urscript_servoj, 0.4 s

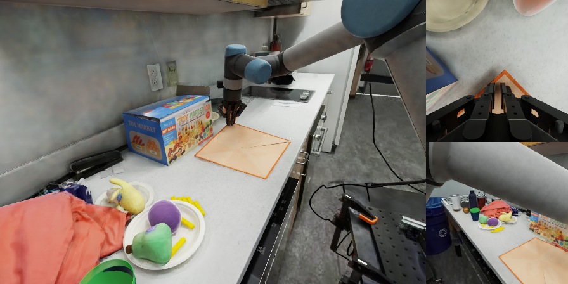R joints -220 -55 78 -122 -91 17, 655 -374 60, 11 -11 -99, -83 -55 -3, 8. Camera 422 457 402, 32 -83 -46, -94 -33 -5
servoj([-3.8342, -0.9556, 1.3596, -2.1331, -1.5869, 0.2970])
rq_move(230)

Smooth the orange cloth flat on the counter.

servoj([-3.8398, -0.9022, 1.2871, -2.0404, -1.5746, 0.2882])
rq_move(254)
